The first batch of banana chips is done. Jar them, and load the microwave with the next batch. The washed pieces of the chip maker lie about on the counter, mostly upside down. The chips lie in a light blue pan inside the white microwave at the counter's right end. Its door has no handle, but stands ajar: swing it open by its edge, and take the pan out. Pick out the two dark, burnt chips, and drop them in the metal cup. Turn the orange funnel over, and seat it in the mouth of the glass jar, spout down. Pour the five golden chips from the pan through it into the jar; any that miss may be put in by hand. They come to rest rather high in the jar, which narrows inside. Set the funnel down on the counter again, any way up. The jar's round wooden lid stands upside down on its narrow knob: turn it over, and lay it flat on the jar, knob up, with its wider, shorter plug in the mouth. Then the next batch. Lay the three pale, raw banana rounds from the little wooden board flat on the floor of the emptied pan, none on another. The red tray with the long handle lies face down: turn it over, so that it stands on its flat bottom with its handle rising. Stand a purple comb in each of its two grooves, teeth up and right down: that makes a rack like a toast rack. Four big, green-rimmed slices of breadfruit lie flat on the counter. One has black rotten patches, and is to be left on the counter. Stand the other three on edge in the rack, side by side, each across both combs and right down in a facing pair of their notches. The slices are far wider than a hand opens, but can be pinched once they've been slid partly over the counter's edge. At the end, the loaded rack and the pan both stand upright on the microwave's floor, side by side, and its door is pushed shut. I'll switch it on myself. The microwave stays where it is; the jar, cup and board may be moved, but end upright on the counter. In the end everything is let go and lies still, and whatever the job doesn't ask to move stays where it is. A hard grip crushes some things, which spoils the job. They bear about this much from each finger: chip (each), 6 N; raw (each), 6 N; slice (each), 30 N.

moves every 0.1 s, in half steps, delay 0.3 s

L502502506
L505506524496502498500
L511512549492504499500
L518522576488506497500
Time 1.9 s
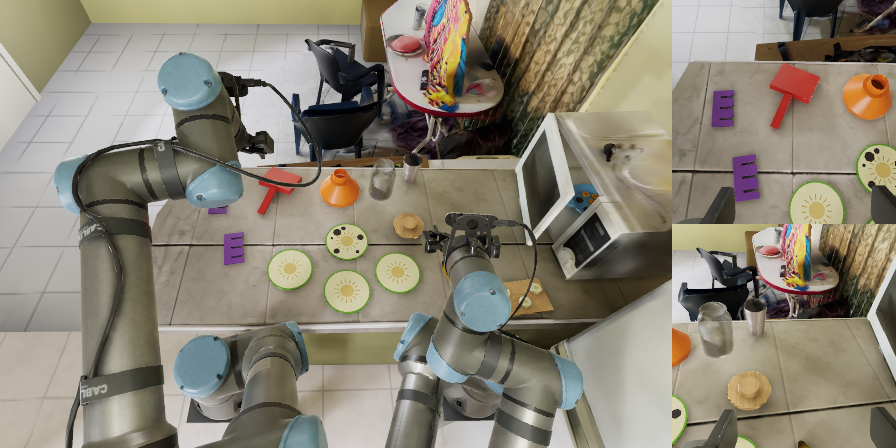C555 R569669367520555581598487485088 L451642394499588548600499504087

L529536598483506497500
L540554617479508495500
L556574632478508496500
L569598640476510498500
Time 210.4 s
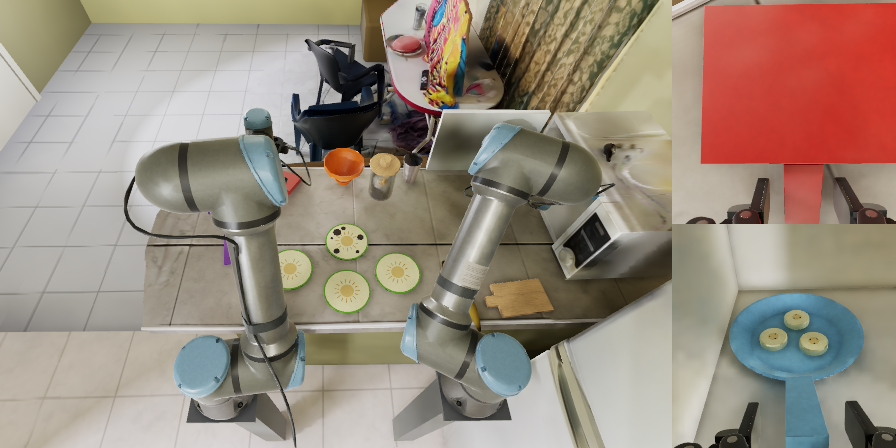C555 R686732461584554504505500400060 L446744450500600500592500462045

L500506500
hold
hold
hold
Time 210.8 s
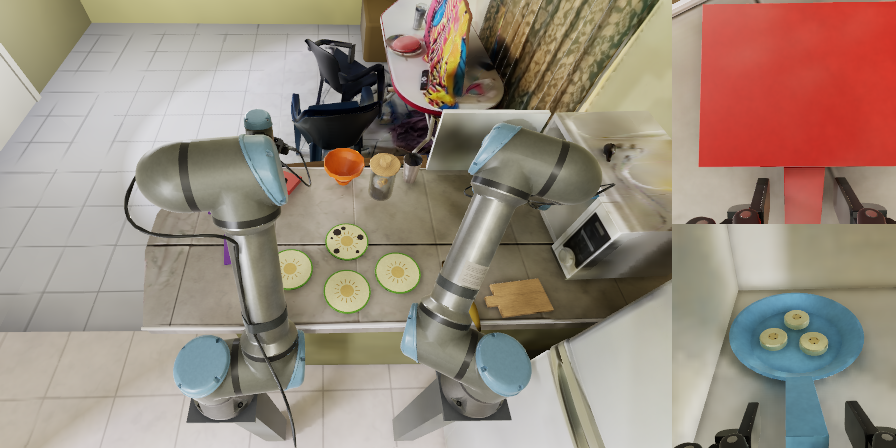C555 R686732461584554504505500400060 L446745451500600500592500462045

hold
L500500500500500500460
L500500500500500500460
L500500500500500500460
L500500500500500500470
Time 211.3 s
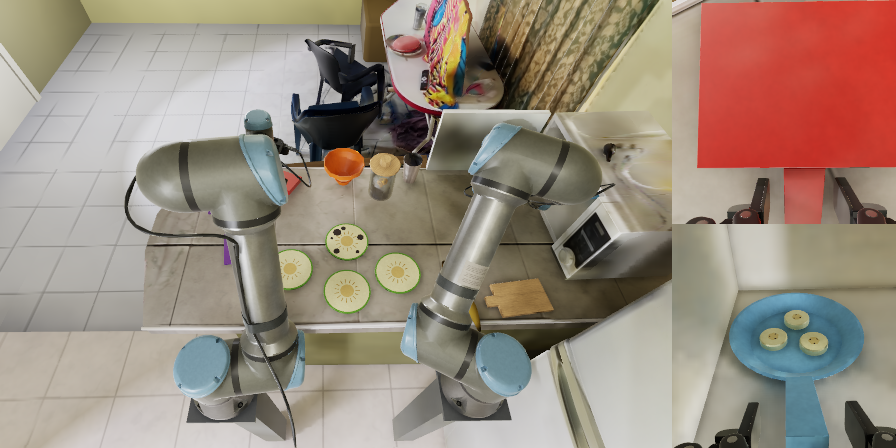C555 R686732461584554504505500400060 L446745450500600500592500462045

L500500500500500500475
L500500500500500500475
L500488500500500500475
L500476500
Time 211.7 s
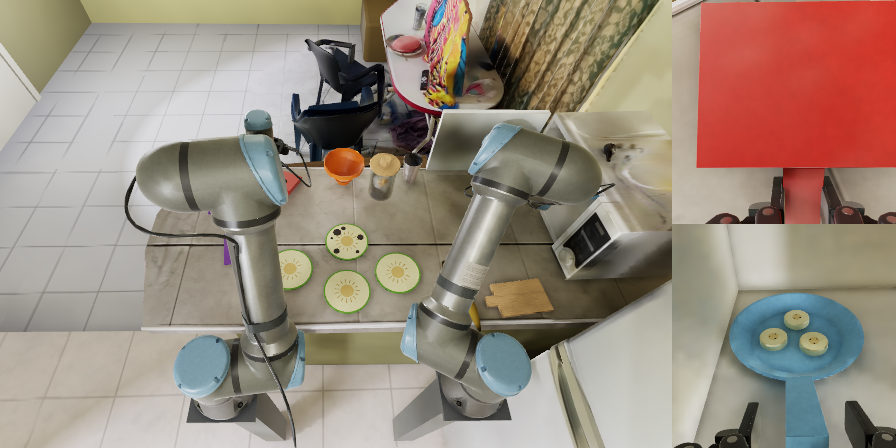C555 R686732461584554504505500400060 L446745450500600500592500462025

L500464500
L500462500
L500462500
L500476500
L500488503
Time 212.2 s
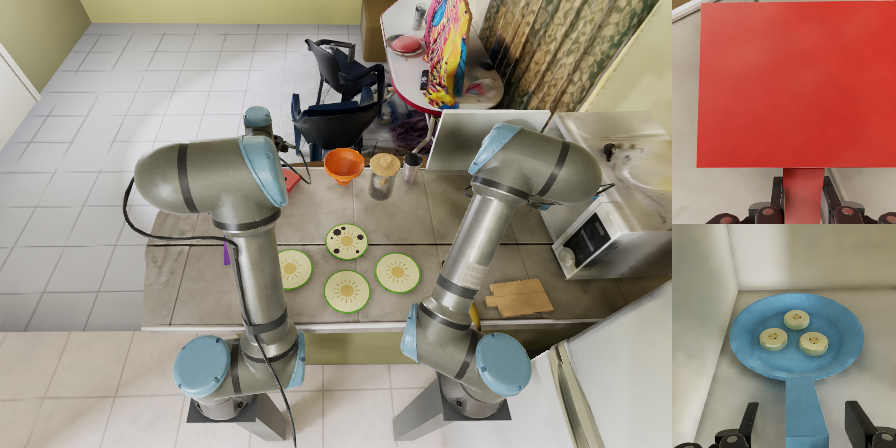C555 R686732461584554504505500400060 L446742450500600499592500462025

hold
hold
hold
hold
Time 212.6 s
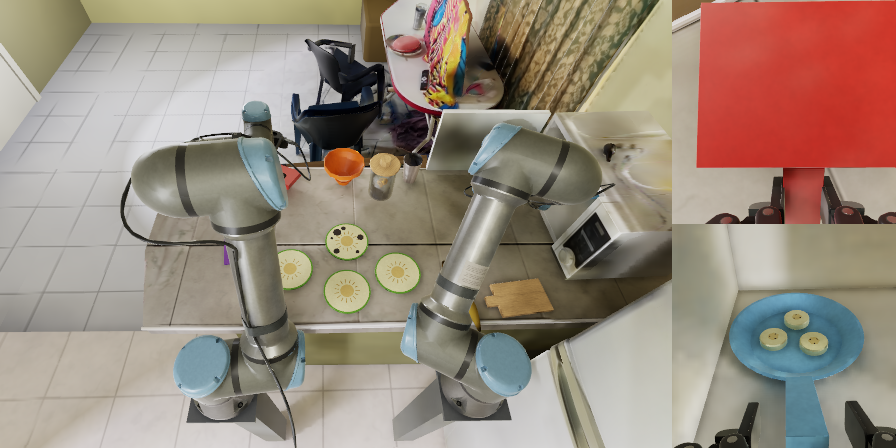C555 R686732461584554504505500400060 L446738450500600500592500462025

L500498500502458499490
L500498500502414499490
L500498500500382500490
L499498498500384500490
L500500500500384500490
L499502498500384500490
L500500500500426500490
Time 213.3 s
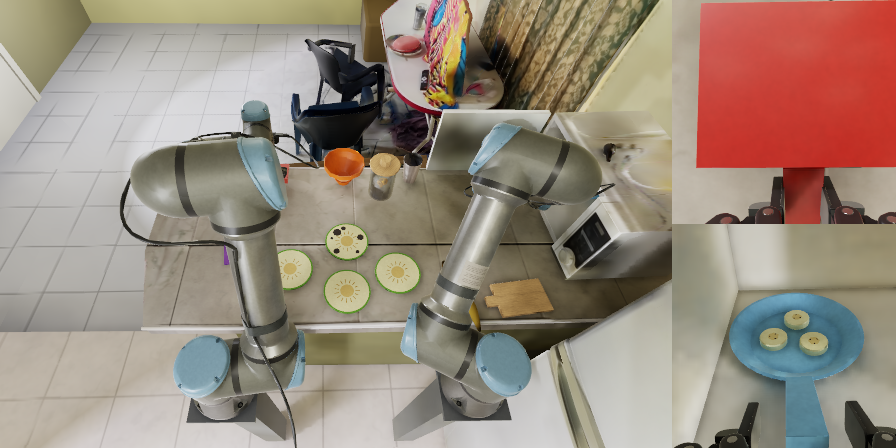C555 R686732461584554504505500400060 L446738450500600500599500513025

L500500500500470500490
hold
hold
hold
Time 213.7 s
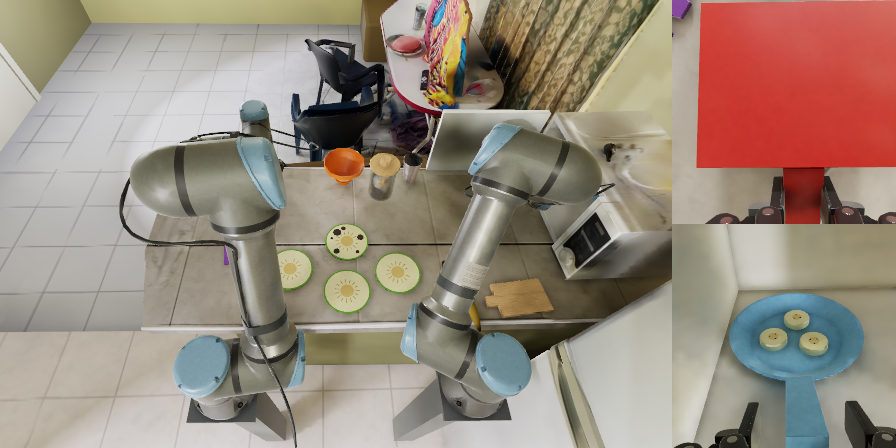C555 R686732461584554504505500400060 L446738450500600500575500567025

L501500502502498499490
L506500505505492496490
L514498512511484492490
L520494520516478488490
L526490526522472482490
L531484529524466478490
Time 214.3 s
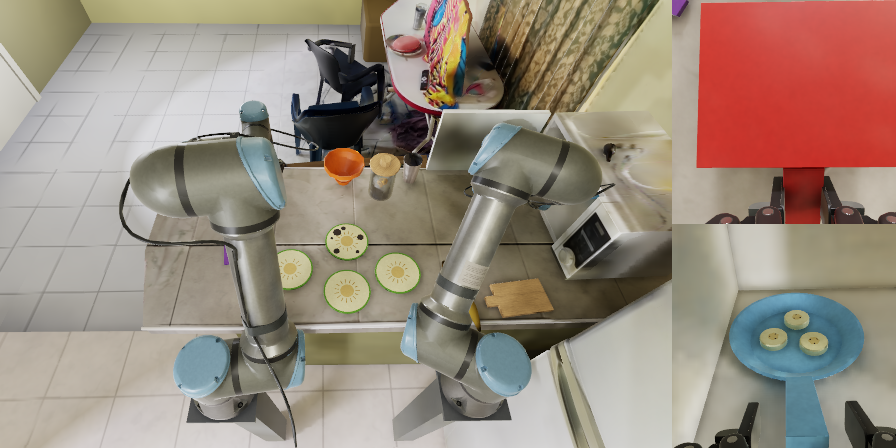C555 R686732461584554504505500400060 L447738451501600502573498569025

L537476530527460473490
L542466531529458469490
L547456528532456462490
L550446525531456458490
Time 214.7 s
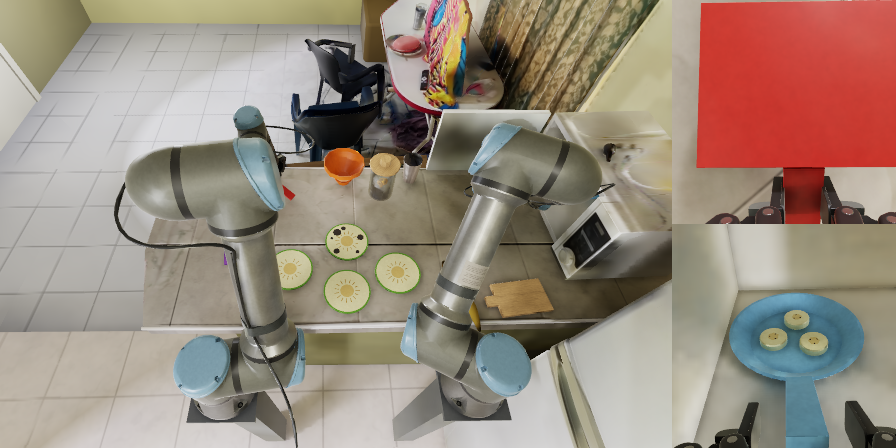C555 R686732461584554504505500400060 L452736456511598517557480579025

L552434517531458453490
L555422507530462449490
L557412494529466447490
L558404481526472444490
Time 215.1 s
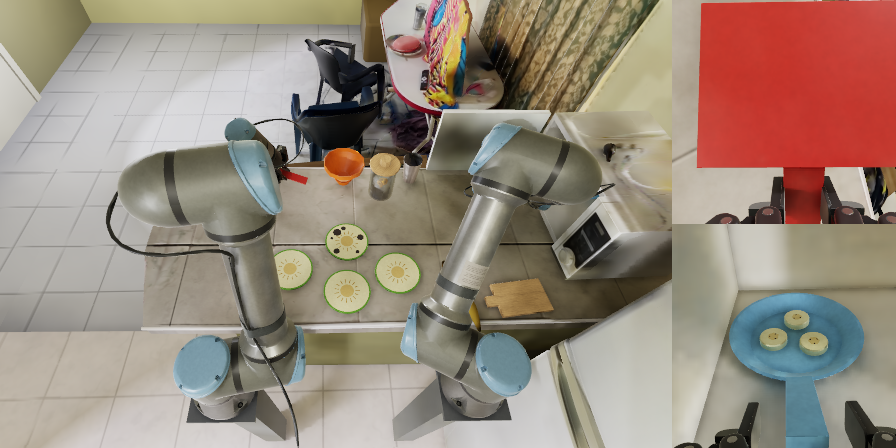C555 R686732461584554504505500400060 L461728461526588540526453585025

L560400467523478444490
L559398452521484443490
L562398438517488446490
L559400425514494448490
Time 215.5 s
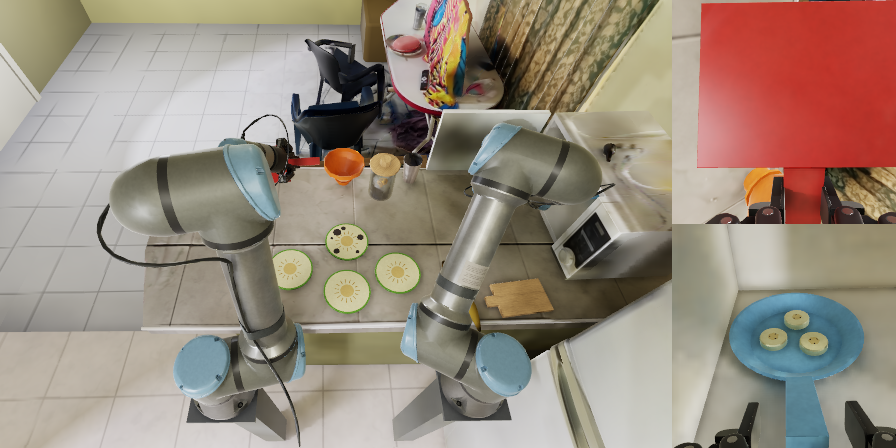C555 R686732461584554504505500400060 L472712459542567561489436576025

L558406416511500450490
L555416409509506454490
L553426405508508460490
L549436408505510466490
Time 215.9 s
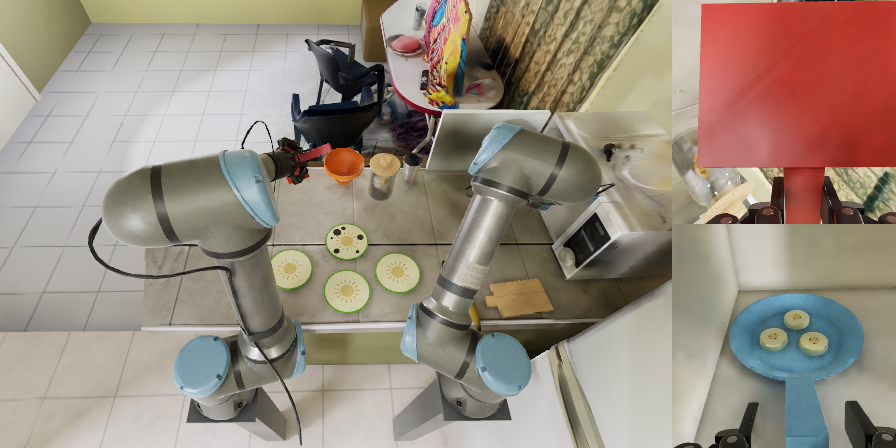C555 R686732461584554504505500400060 L483694447557542571462437568025

L544446414503510470490
L537458422502510476490
L531468433502508482490
L523478449501506487490
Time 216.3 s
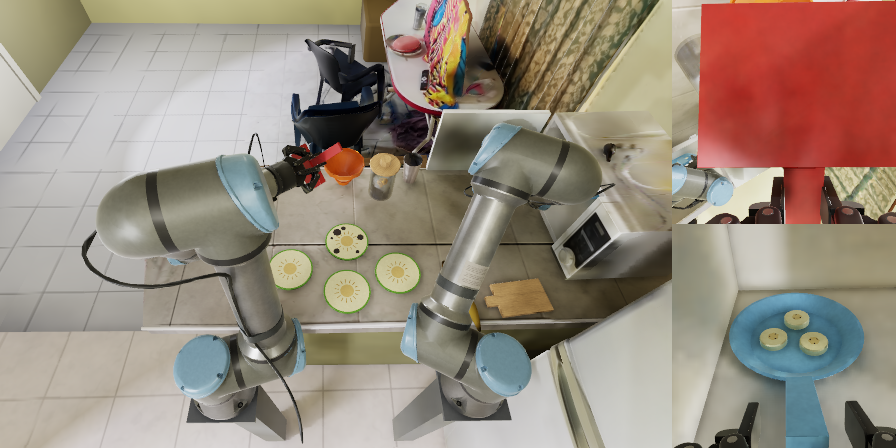C555 R686732461584554504505500400060 L493681430569523569451445568025

L513486471500504493490
L505494486
hold
hold
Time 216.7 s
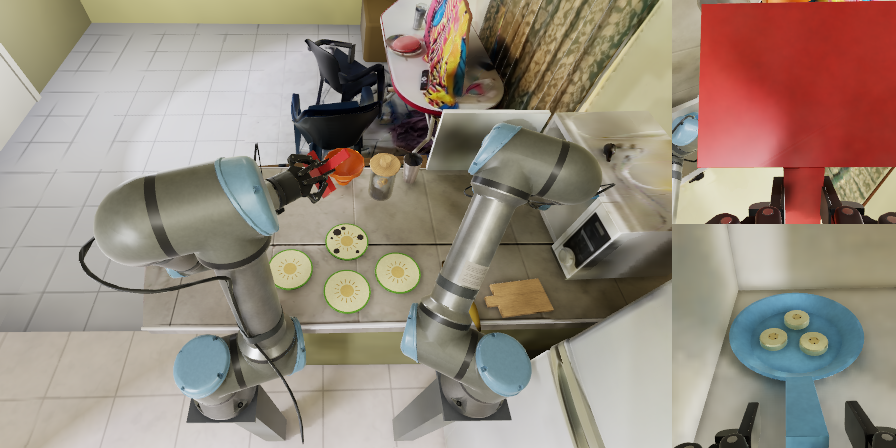C555 R686732461584554504505500400060 L498675419574514565448450570025

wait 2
R491494501500496503500
R465476506497488512500
R423454509491476526500
R377436504486466539500
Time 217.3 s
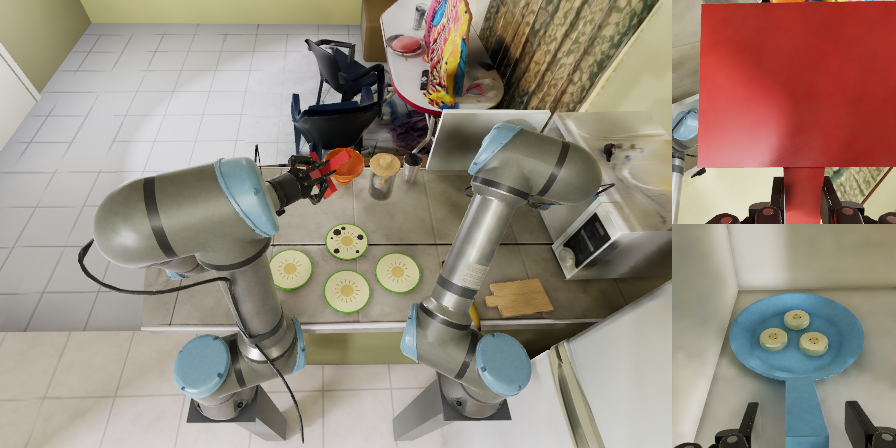C555 R686732461584554504505500400060 L499675418575514565448451570025

R343428487484460546500
R317428464485458551500
R306432443486460549500
R315444428488464545500
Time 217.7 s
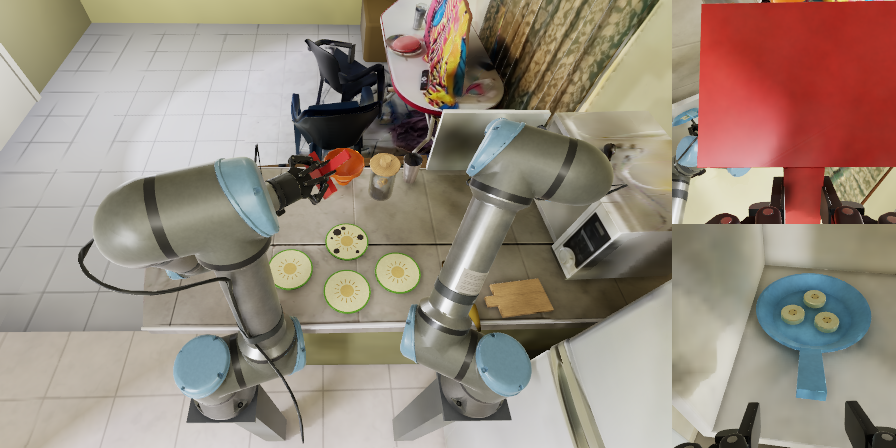C555 R671723461572568513521496402060 L499675418575514565448451570025

R345456429491472539500
R398474450494482526500
R452488478497492512500
R486500495
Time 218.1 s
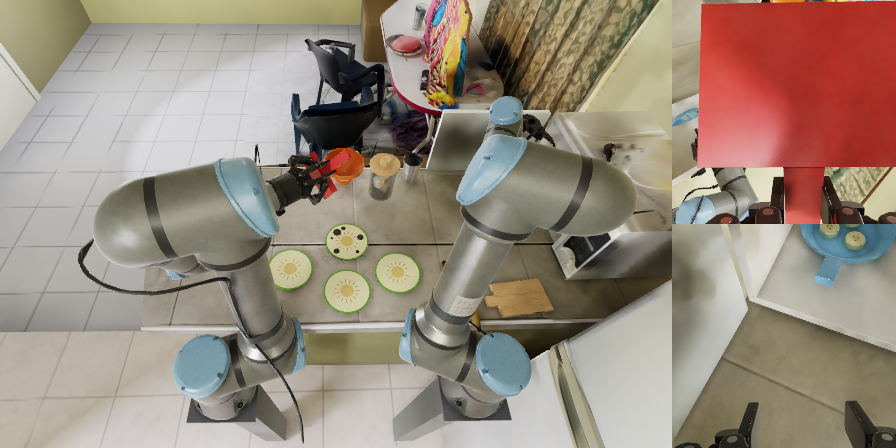C555 R637711451544587521545499411060 L499675418575514565448451570025

hold
hold
hold
R490502500500498503500
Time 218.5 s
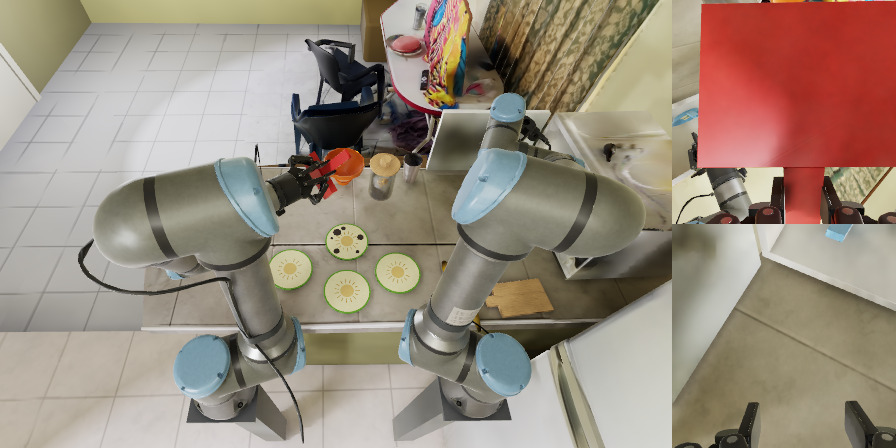C555 R628709446535591521550501413060 L499675418575514565448451570025

R465504503499492508500
R427504505495486521500
R385500504492480530500
R351492499489476540500
R321482491489472547500
R300468479487472554500
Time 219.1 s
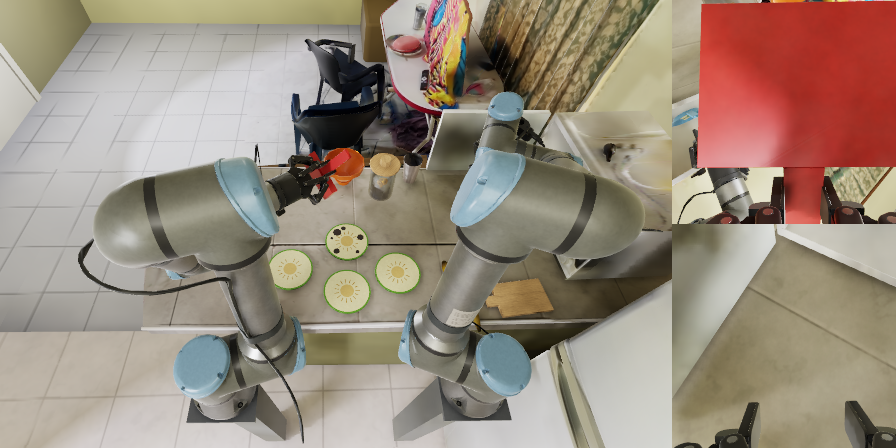C555 R620710447527594521555503416060 L499675418575514565448451570025

R282450465486472559500
R273432449483474562500
R274412436484476563500
R283396427483480562500
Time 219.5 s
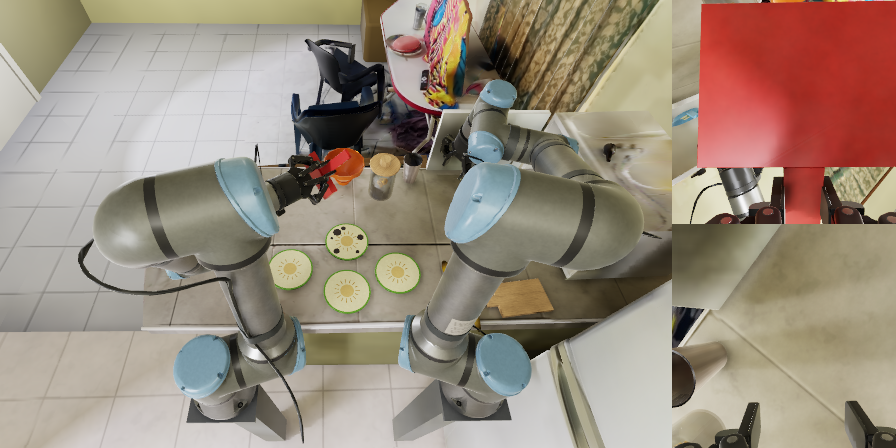C555 R586706444493599515565516426060 L499675418575514565448451570025

R299384423483484562500
R317378424482488557500
R343378429483492552500
R367386438486494545500
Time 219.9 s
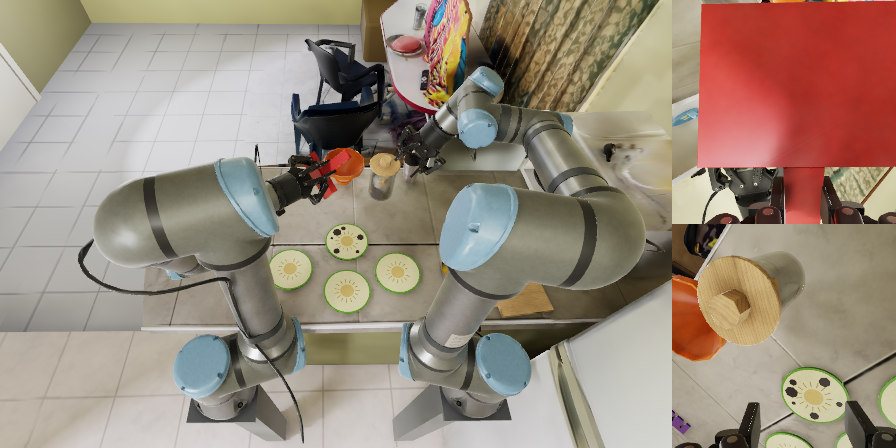C555 R546690432454589500566535433060 L499675418575514565448451570025

R397402449487496537500
R425424461490498527500
R455452476494500516500
R480478490499500508500
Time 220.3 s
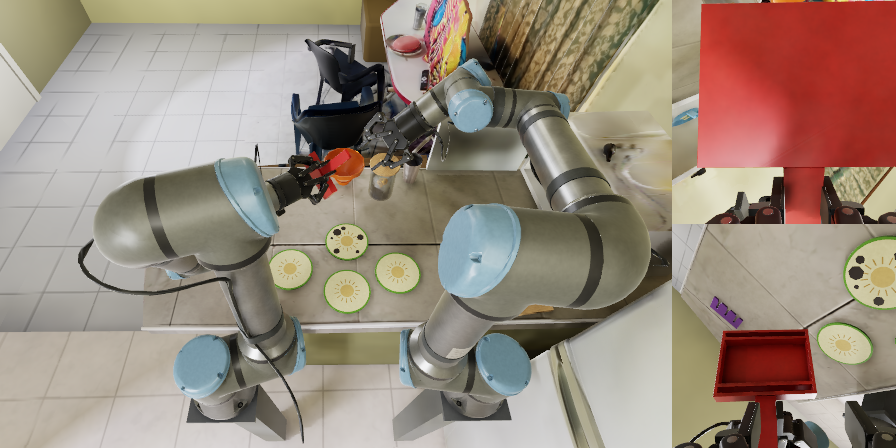C555 R517669419428569489556547432060 L499675418575514565448451570025

R494494499
hold
hold
hold
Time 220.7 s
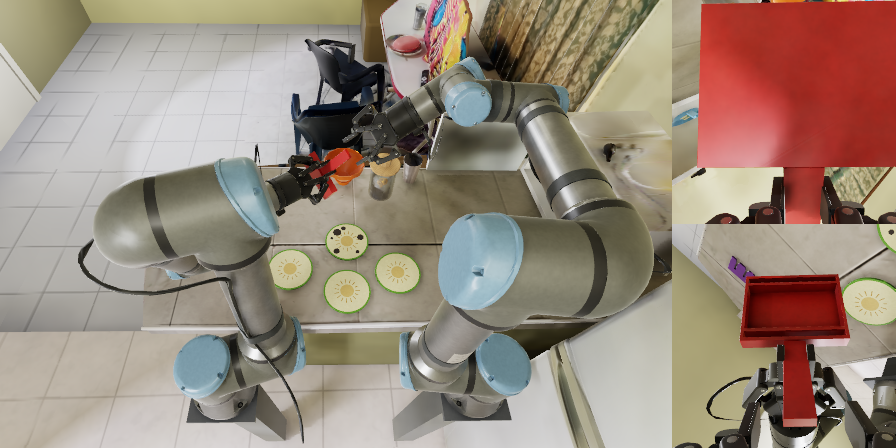C555 R510661415422561486551550430060 L499675418575514565448451570025

R496504501500500500487
R490508500500500500487
R487510499499500498487
R489510498
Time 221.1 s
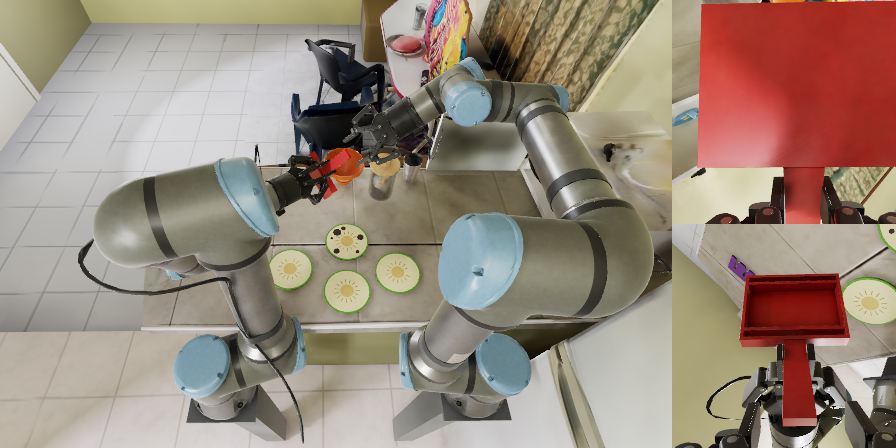C555 R509661415422561486551550430060 L499675418575514565448451570025

R492510499
R492510499
R492508499
R492508499
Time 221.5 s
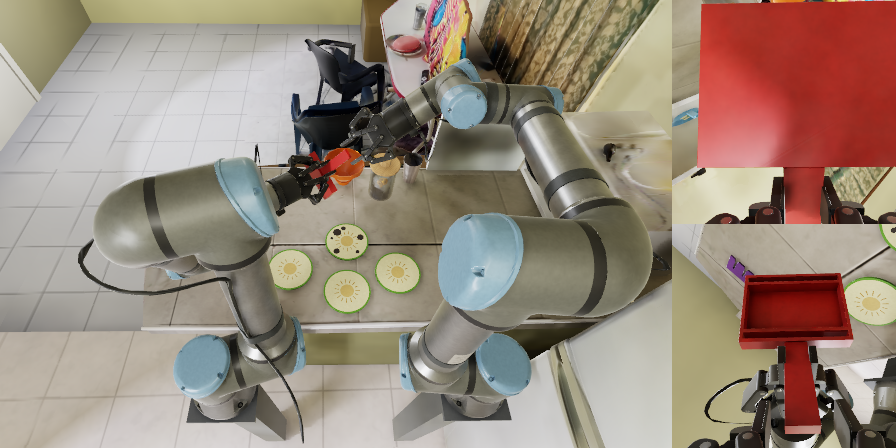C555 R507662415422561486552550430046 L499675418575514565448451570025

R492506499
R494506499
R494506499
R494506499
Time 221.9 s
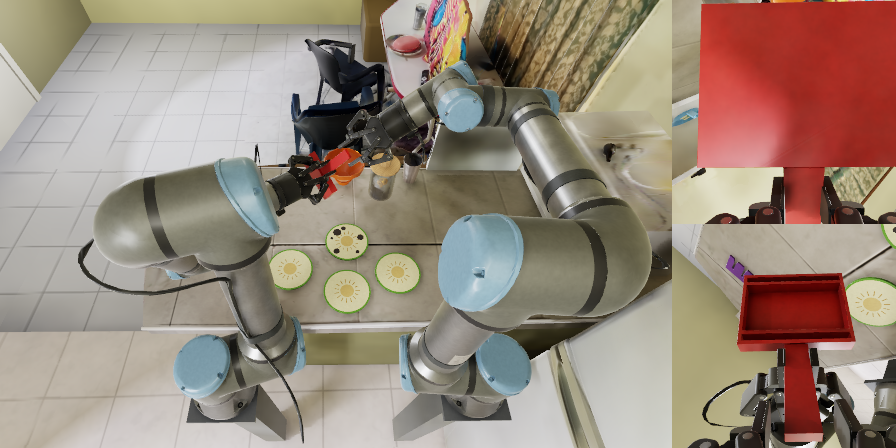C555 R506663415422561486552550430046 L499675418575514565448451570025

R494506499
R496504498
R496506498
R494506499502502499500
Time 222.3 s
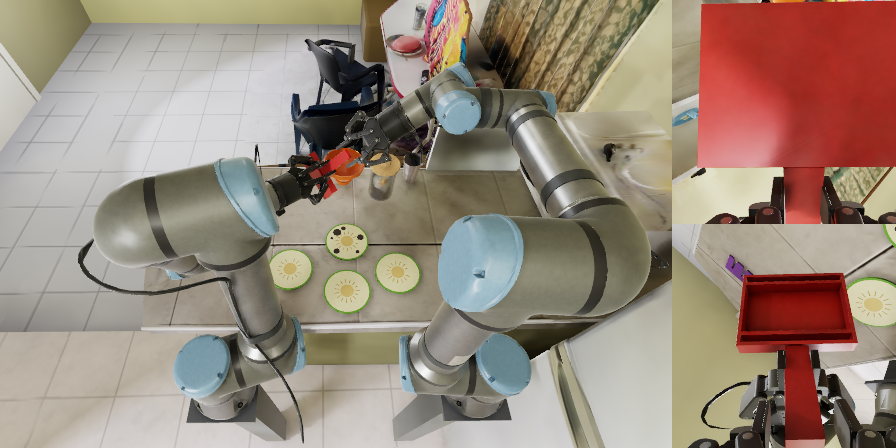C555 R505664415422561486552550430046 L499675418575514565448451570025

R494504499
R496504498
R496502498
R496504498
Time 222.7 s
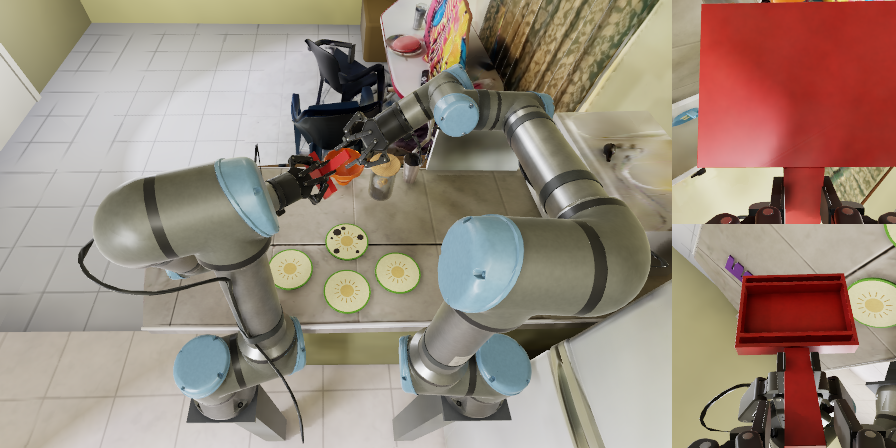C555 R504665415422562487551550430046 L499675418575514565448451570025

R494502499
R497502500
hold
hold
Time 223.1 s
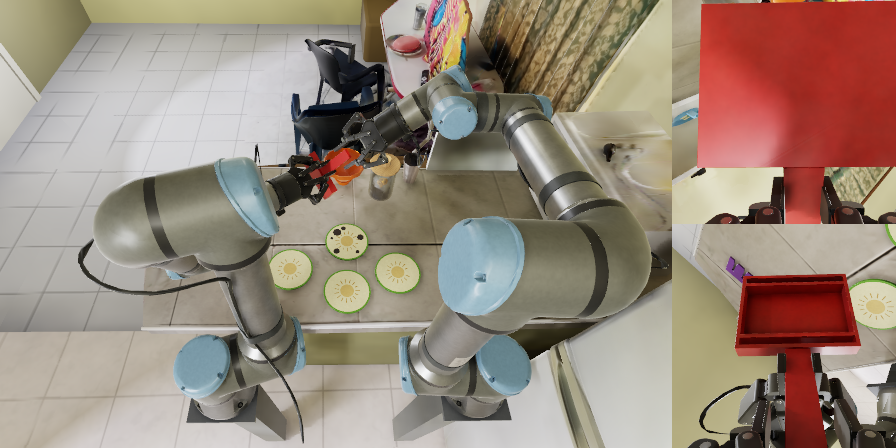C555 R504665415422562487551550430046 L499675418575514565448451570025

hold
R500502500500500500460
R500502500500500500460
R500500500500500500460
R500500500500500500470
